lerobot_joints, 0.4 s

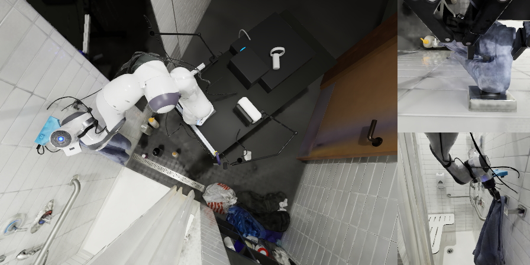R joints 3 10 -22 -116 -29 142 -115, 611 -268 747, 22 -45 -87, 90 44 1, 47. Camera 199 300 1770, -11 -13 -98, -77 64 0
{"j1.pos": 2.6, "j2.pos": 9.7, "j3.pos": -22.4, "j4.pos": -115.9, "j5.pos": -29.4, "j6.pos": 142.1, "j7.pos": -114.7, "grip.pos": 53}

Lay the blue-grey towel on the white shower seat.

{"j1.pos": 4.5, "j2.pos": 4.3, "j3.pos": -21.1, "j4.pos": -115.5, "j5.pos": -30.4, "j6.pos": 135.3, "j7.pos": -113.9, "grip.pos": 7}
